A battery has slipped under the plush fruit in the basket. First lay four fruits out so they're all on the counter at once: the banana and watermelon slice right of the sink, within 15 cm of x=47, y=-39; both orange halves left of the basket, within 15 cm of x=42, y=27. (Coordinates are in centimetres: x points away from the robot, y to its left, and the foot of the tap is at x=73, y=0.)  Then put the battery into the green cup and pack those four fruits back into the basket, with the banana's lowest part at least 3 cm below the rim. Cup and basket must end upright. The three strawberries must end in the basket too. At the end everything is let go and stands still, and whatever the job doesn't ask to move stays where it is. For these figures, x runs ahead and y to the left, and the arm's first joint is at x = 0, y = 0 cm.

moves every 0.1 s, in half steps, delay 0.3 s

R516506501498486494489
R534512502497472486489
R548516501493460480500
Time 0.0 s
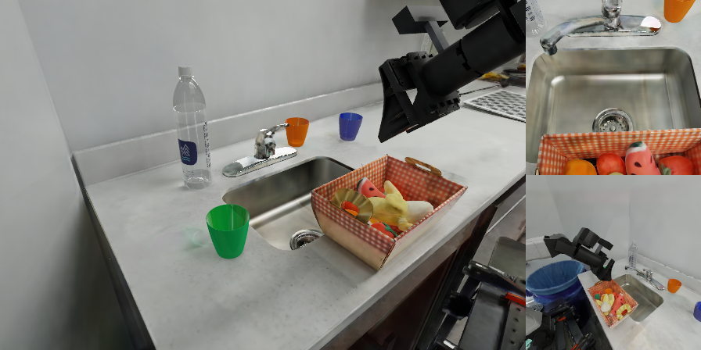C530 R555553373459569559582500557073

R554524495492452475500
R549534487488446473500
R547544483484442471500
R549548481482440469500
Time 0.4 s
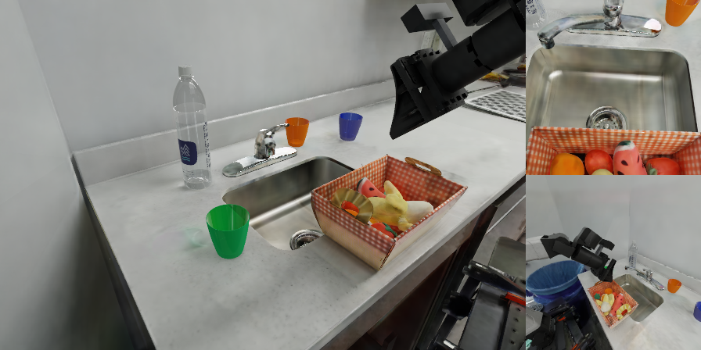C530 R560551375456570557577496564064

R549544479482440471500
R552540477482440471500
R552538477482442473500
R536532476483456481500
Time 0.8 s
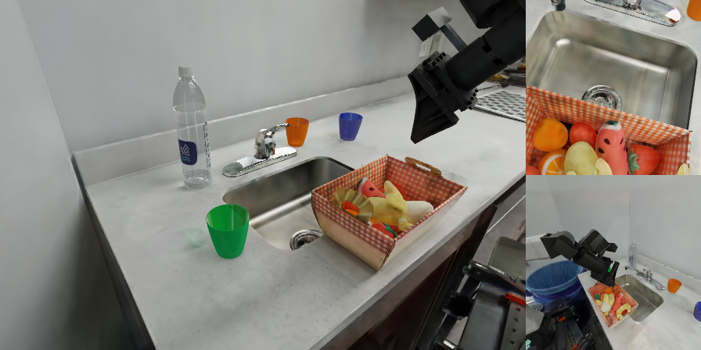C530 R568554376454577544559490580063

R532532476483458481500
R530530476485462483500
R531528482485464483500
R525526484487474487500
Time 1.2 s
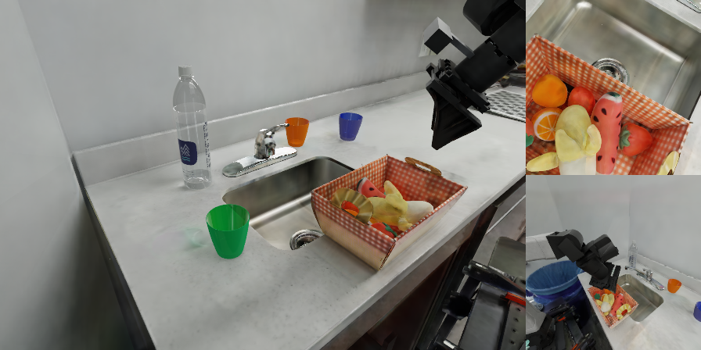C530 R576557376454583531539487591063

R521524483487476489500
R519522483487478491500
R521520485487480491500
R521520487487480491500
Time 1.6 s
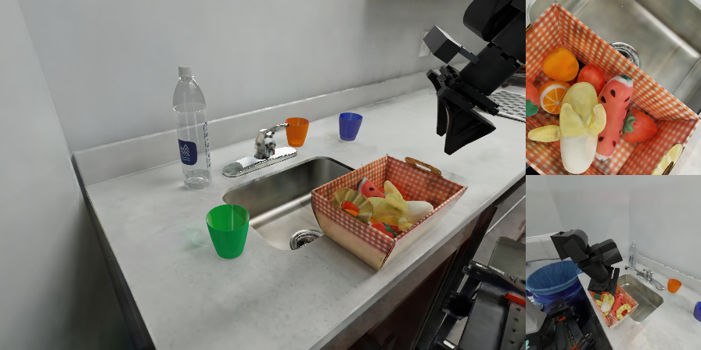C530 R580559375456587524526487596063

R519520487487480491500
R519520487487480491500
R515520487488486493500
R511518487488490495500
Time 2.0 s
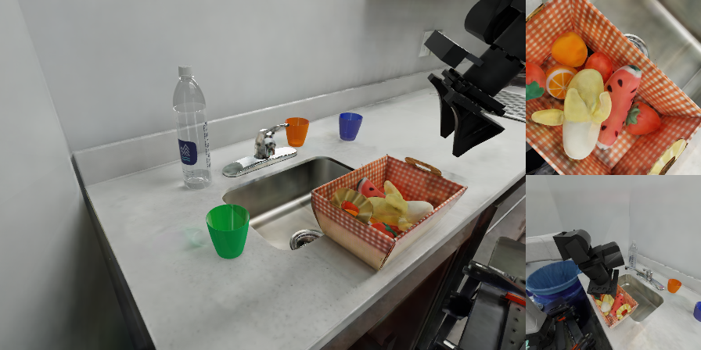C530 R583560374458589518515487598063

R505516488490494497500
R505516488490496497500
R505516490490498497500
R505516490490498497500
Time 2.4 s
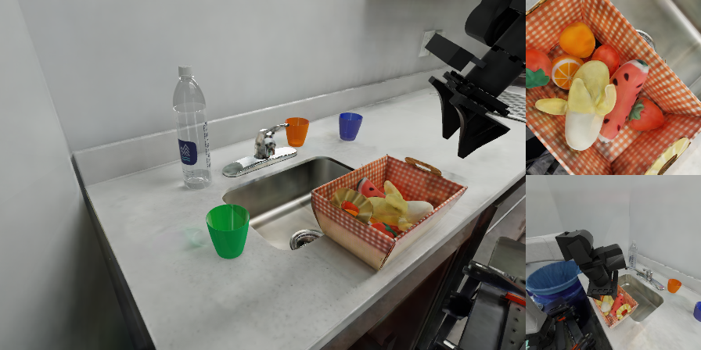C530 R584560374459590515509488599063

R503514490490500497500
R503512492492500497500
R502506494
R500502496
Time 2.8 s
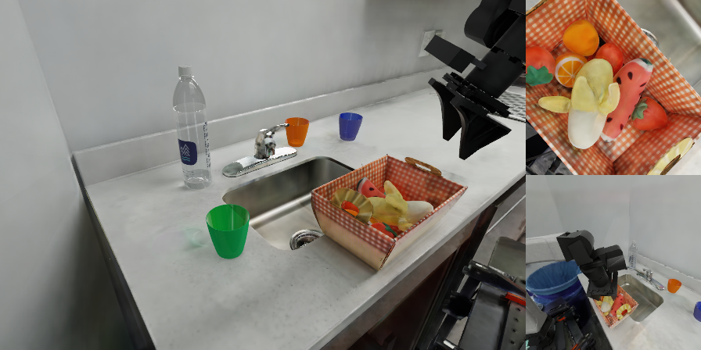C530 R585561374459590513508490599063

R500502498
hold
hold
R474514502492504495500
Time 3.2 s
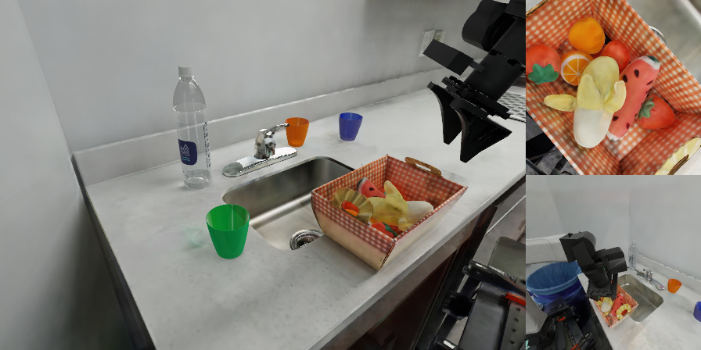C530 R585562373460591510508492599063

R448528505487506491500
R425540509481510489500
R417538515483514489500
R420532521485518489500
R422528523487520489500
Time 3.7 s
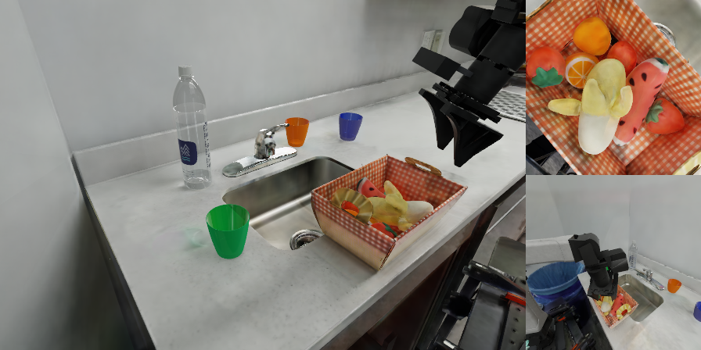C530 R581565372463593504507498600063

R447516519494518494500
R451526513492518493500
R451536509491516491500
R441546510489514491500
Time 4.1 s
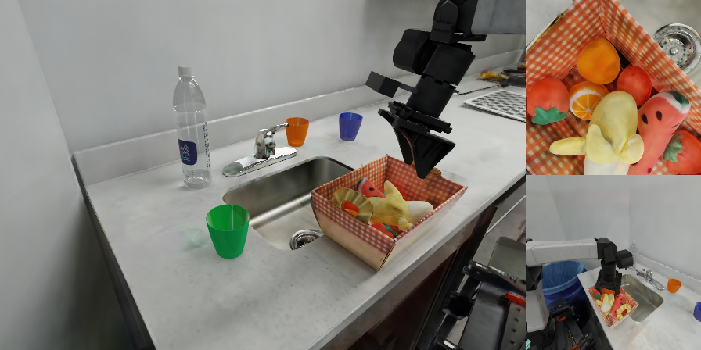C530 R568572373470595494510509599063

R449560507494510494500
R466558504500510498500
R484552503504508502500
R488546505506508502500
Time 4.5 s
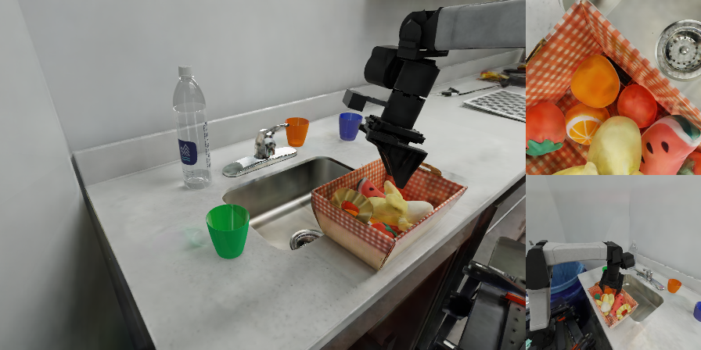C530 R561579373475596488515516597063

R487528509508506505500
R487520511508504505500
R487516509508504505500
R490518505508502505500
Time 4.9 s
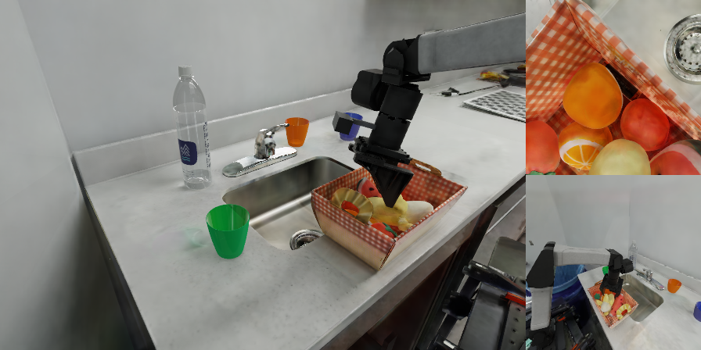C530 R559587371477596486517518597063

R490518501506502502500
R490516503506502502500
R490514501506502502500
R492516501506502502500
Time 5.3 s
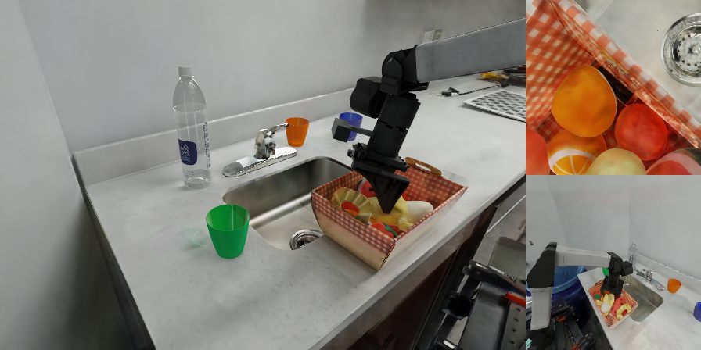C530 R559592371476596487518517597063

R492512503506502502500
R494506506506502504494
R493502508506502504494
R493500508506502504488
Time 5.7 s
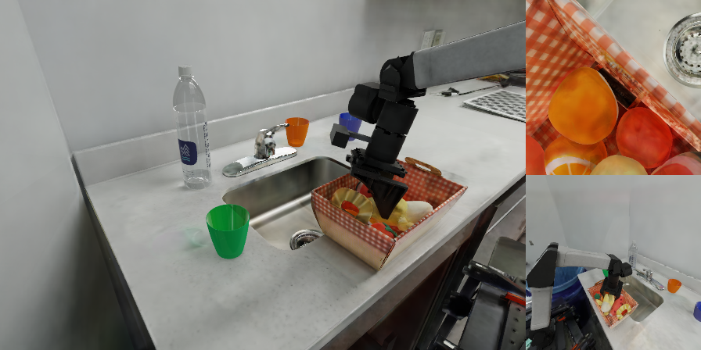C530 R558594371476596487518517597063

R493500508506502504488
R493498508506502504488
R493498508506502504488
R493496508506502504488
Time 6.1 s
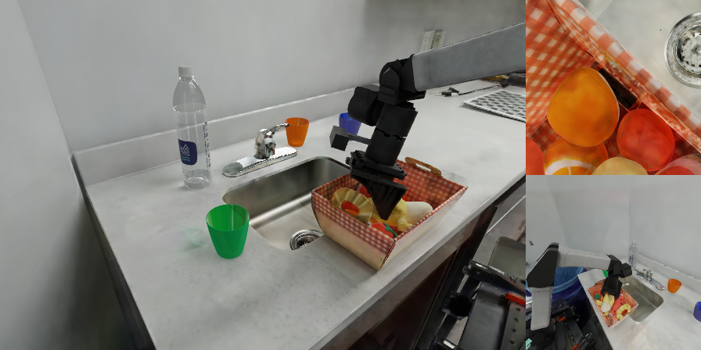C530 R558595371476596487518517597054

R493494508506502502488
R493494508504500502488
R495494508504500502494
R496496506504500502494
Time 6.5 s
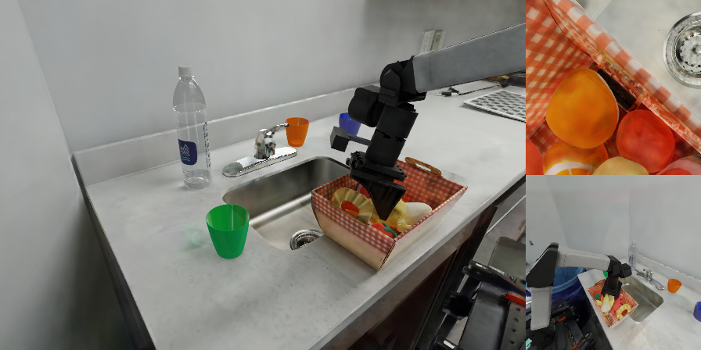C530 R558596371476596488519517597048

R496496506504500502494
R496496506504500502504
R498498502
hold
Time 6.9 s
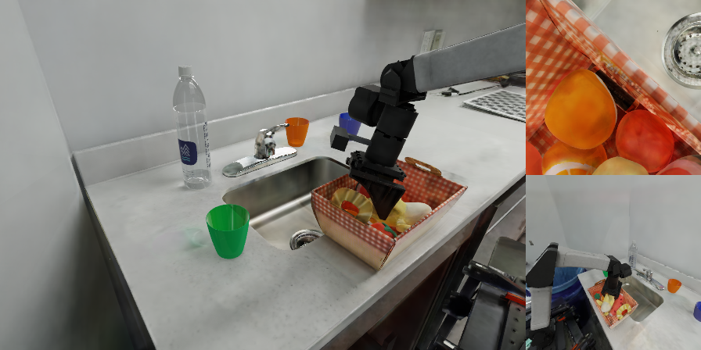C530 R558595371475596489520516597048

hold
R502500496
R502500496
R502500496
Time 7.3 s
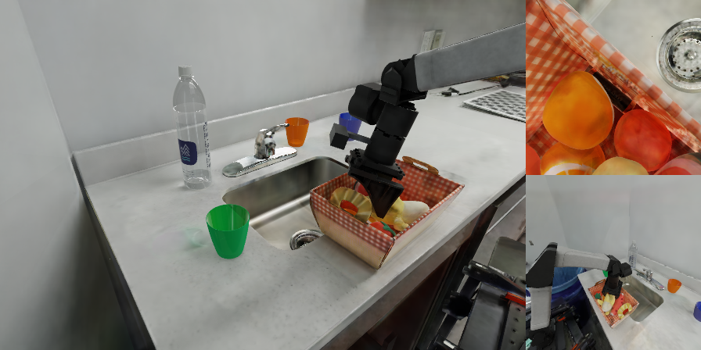C530 R557595372474596491520515597048

R502500496
R502500496
R502500496
R502500496
R502500496
R504454506502500500500
R505408516506500502500
R513380523505516508500
R520374525505528512500
R537390512495542512500
R542406503487548511500
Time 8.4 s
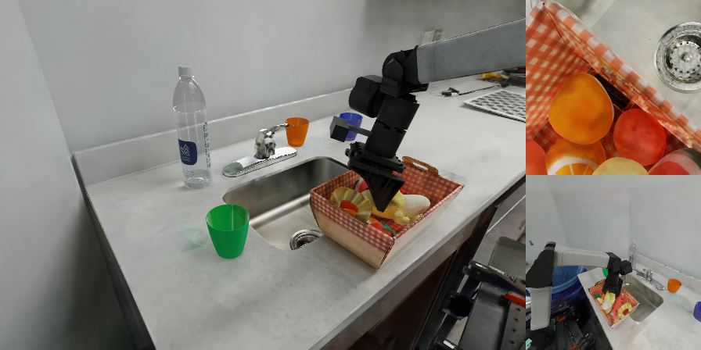C530 R556589374473596493520513597048

R538418500485552513500
R534420500485552515500
R536424506487552517500
R539426513489552519500
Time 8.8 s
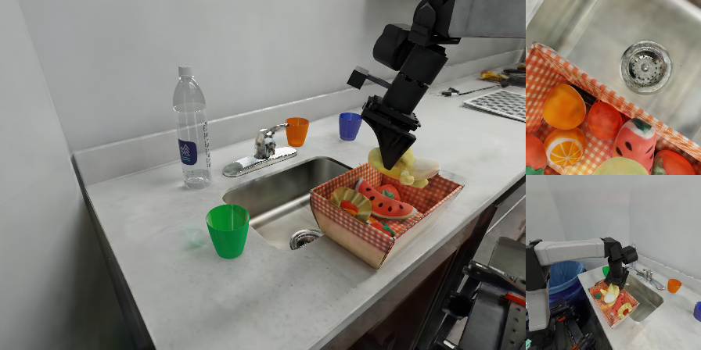C530 R560571381465594505537509593048

R545440521489552519500
R549450523487552519500
R552464531485552519500
R554476538483552519500
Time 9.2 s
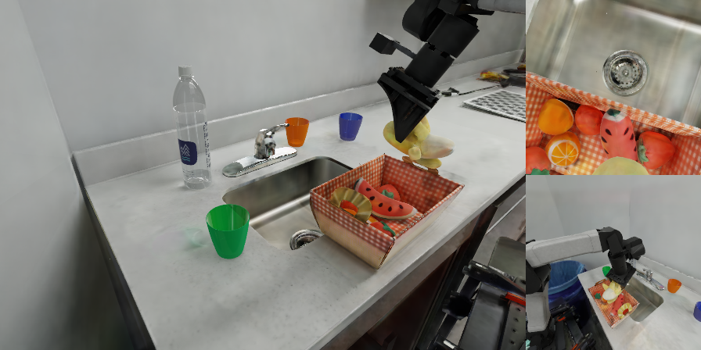C530 R565561385460591513556513582048

R555496546481552519500
R557512552479550519500
R538520537479536515500
R537518540483534515500
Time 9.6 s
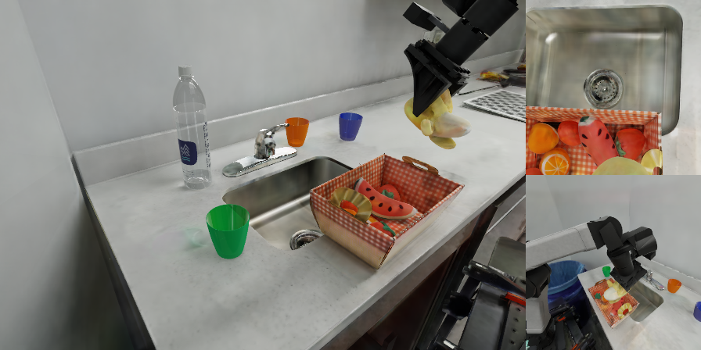C530 R576550393457586527577519561048

R543512547485538517500
R531510540487530515500
R543512547489536515500
R549516549487538517500
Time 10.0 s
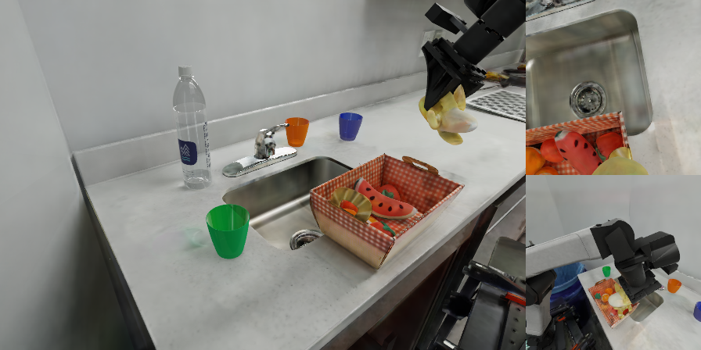C530 R585551400458585532586526543048

R537514544489532515500
R545514553493536518500
R549518555493540520500
R537516546495532516500
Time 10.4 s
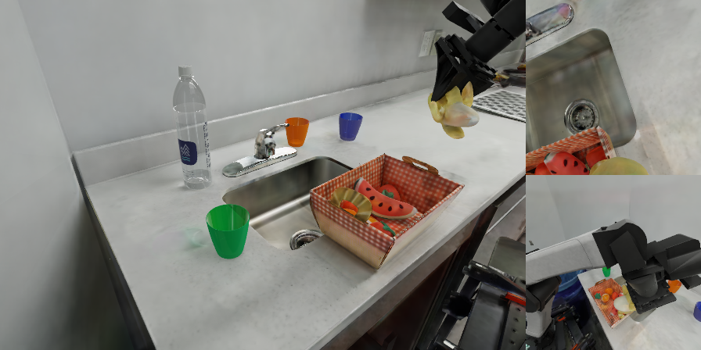C530 R592550406460584537591531529048

R544520557495536518500
R550526561495540520500
R558536570493546522500
R561546572492550524500
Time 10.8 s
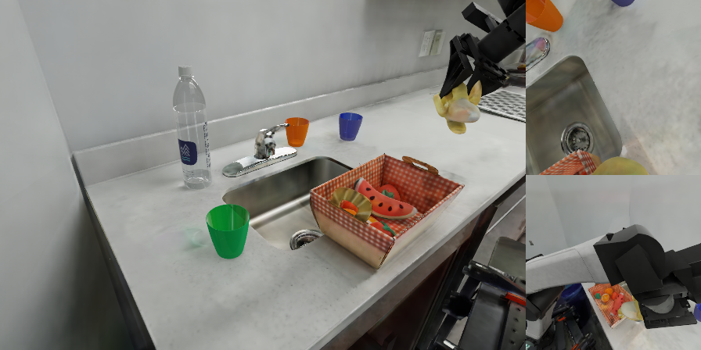C530 R601550414463581545592537510048

R561554572490552523500
R558562570488552523500
R554576566484552523500
R554594562480554523500
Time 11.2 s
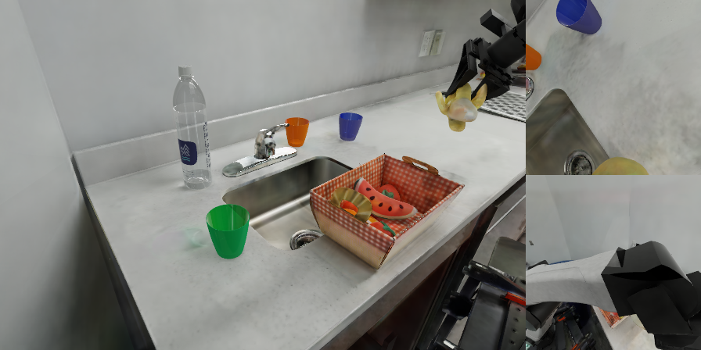C530 R609553422467579552589545489048

R556604558480554523500
R556606558481556521500
R543580545487542515500
R545578547489542515500
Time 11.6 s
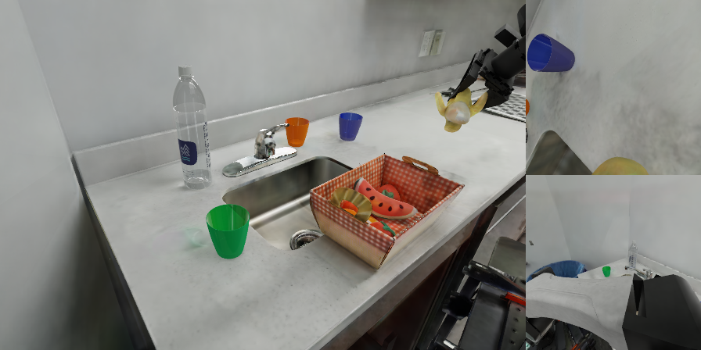C530 R617560430472578557579552467048

R547580547489544515500
R540572539489536513500
R546590539485540515500
R550600539483546517500
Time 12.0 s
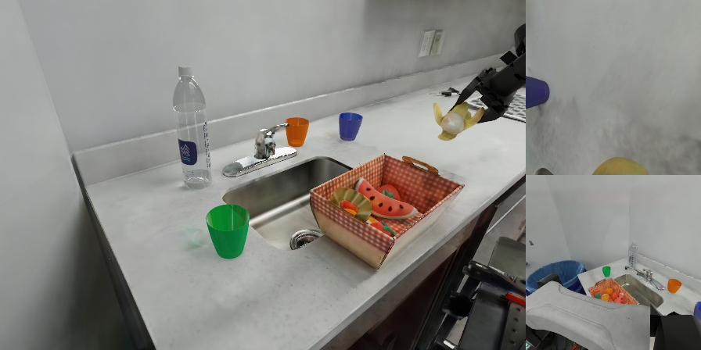C530 R623568436479579558566555449048

R540586533485538515500
R536592532483534513500
R530590532485530513500
R528586534487528511500
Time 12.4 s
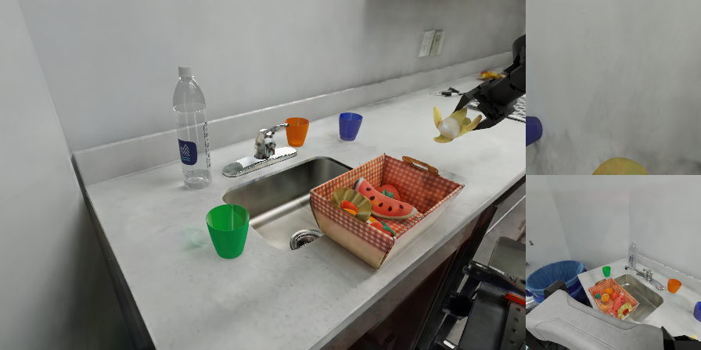C530 R628575442485579559553557437048

R524568528490522507500
R516554527494516506500
R510542527496510504500
R506542526496508502500
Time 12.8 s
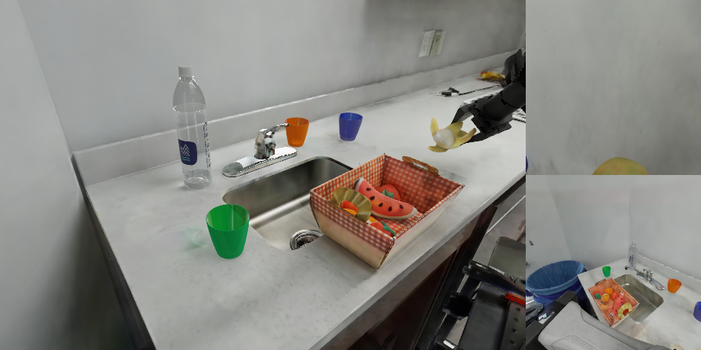C530 R631585445488582556542555428048

R505548522494506502500
R503552516492504503500
R499554514492504503500
R495552512492502503500
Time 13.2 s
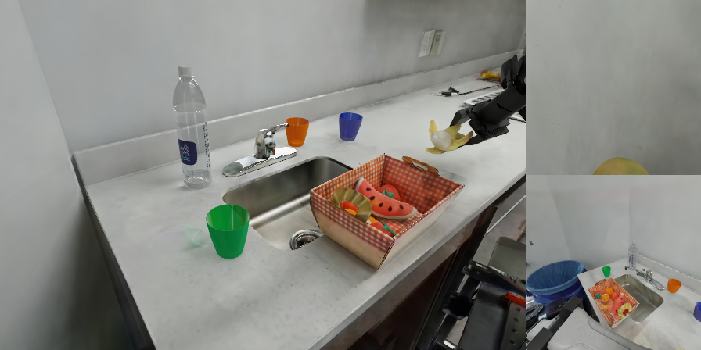C530 R633588448490582556537555426048

R493552510492502503500
R493548510492502503500
R497542508492502503514
R500538506494502502511
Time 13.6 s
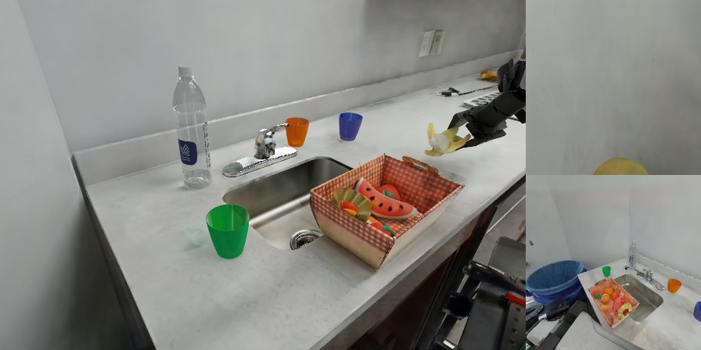C530 R633591450491582556537555425048

R500534502492502501507
R498536498492502503500
R498536498492502503500
R496536496492502503500
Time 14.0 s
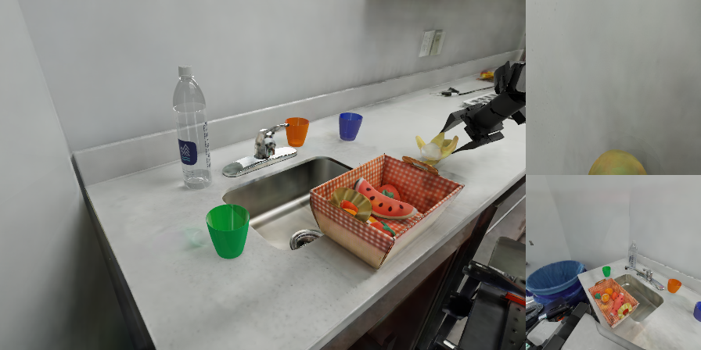C530 R633592452491582556537555425062

R498530496492502501500
R498518496
R498508496
R498508494
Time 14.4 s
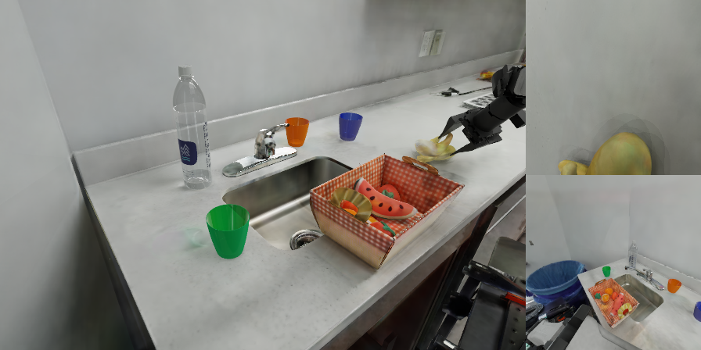C530 R633595452490583555536554424057

R498508494
R498508494
R498508494
R498508494
R498506494
R498506494
R498506494
R496506496
R498506496
R498506496
R498506496
R498506496
R498506496
R498504496
R498504496
R498504498
R498504498
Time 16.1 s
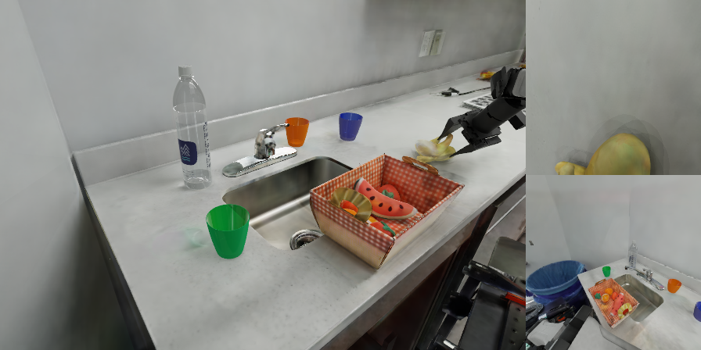C530 R633596452491584554535554423058

R498504498
R498504498
R498504498
R498504498
R498504498
R498504498
R498504498
R508464474
R517426451
R510420441502486494511
R502416442511472487511
R496410468525460480506
R499398490538454476500
R498396502544450475500
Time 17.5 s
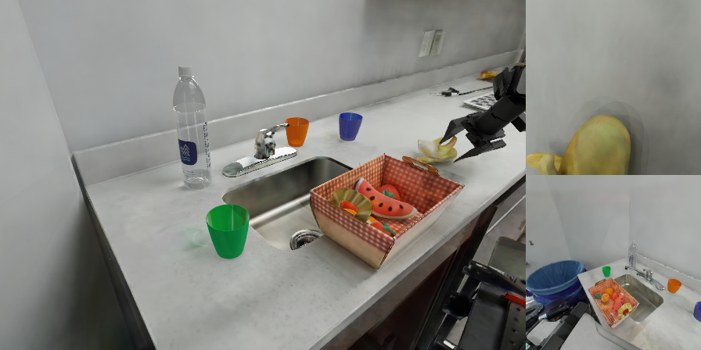C530 R631597443488588546537547420067

R496394504548448475500
R490390503550446475500
R484386505552446475500
R478384505554444475500
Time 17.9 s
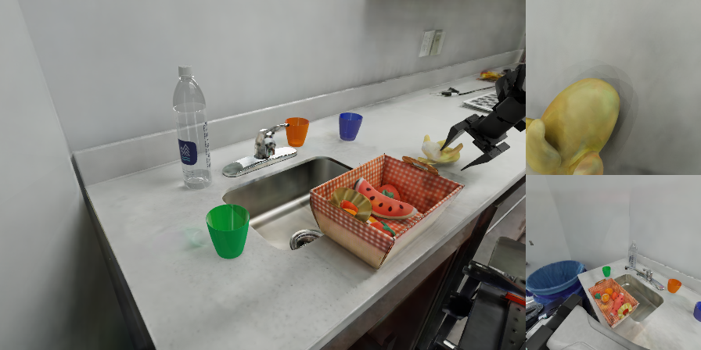C530 R628597434483590541555543429070

R474384502556444476500
R472388496556444476500
R470390492556446476500
R474394496554446475500
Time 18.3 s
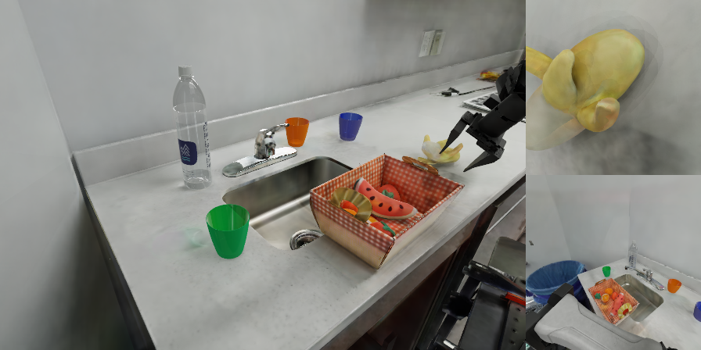C530 R623594426477589540574543448070

R478396503554446475500
R482400507554446477500
R480408501552446477500
R478410497549446479500
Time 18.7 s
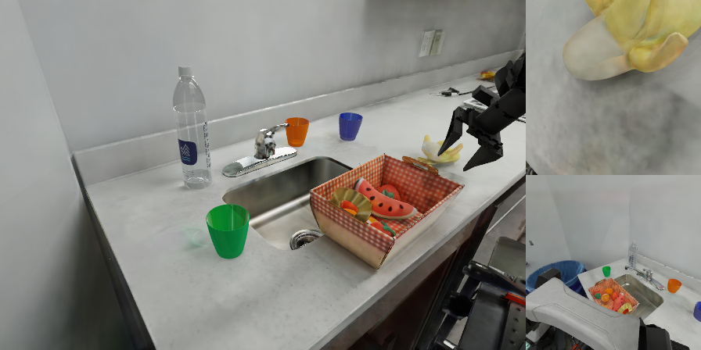C530 R617590418472587540586541470070

R476412492547446479500
R474412492547446479500
R475414490545446481500
R475416488545448481500
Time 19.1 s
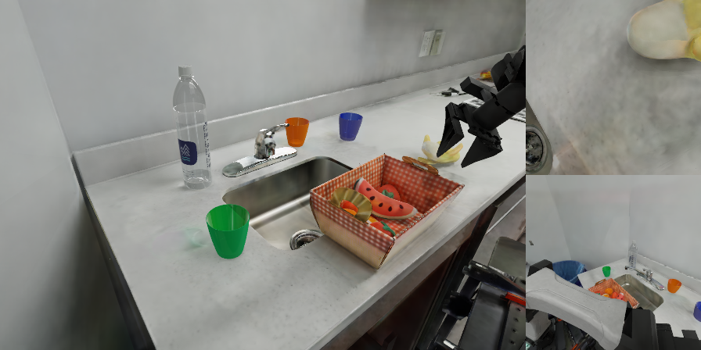C530 R611586412467586540594535501070

R475418488545448481500
R473420486543448481500
R473420488543448483500
R473422488543448483500
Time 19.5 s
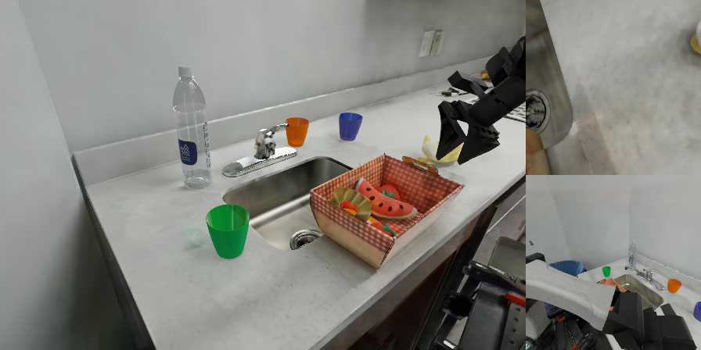C530 R605583405463585537592527528070

R473426486543448485500
R473426484543448485500
R471428484543448485500
R471428486543448485500
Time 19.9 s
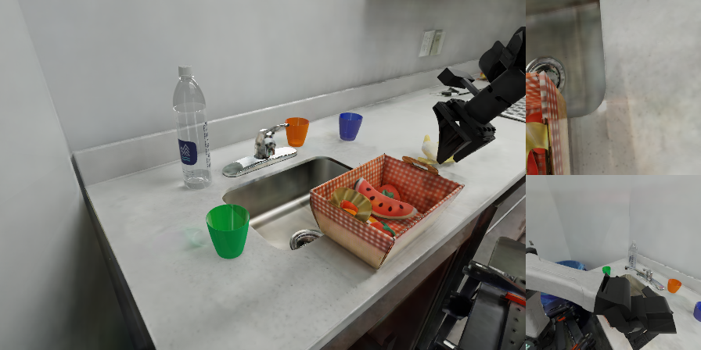C530 R601580399461586533584519550070

R471430486543448485500
R477432490543452485500
R482436493541458487500
R488438501539466488500
